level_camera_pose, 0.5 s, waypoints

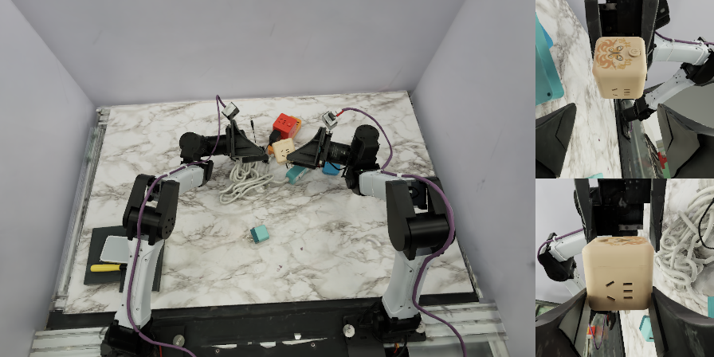R 58 734 441, -96 3 27, 13 93 36, 58. L -28 739 460, 99 -14 4, -12 -92 -36, 83. Camera 889, -1 89 45, 100 1 0
R515683360404503527513593536058 L493685365599486504488408464083

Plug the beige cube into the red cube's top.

R515683360404503527512593535016 L504683366599485504488407465084
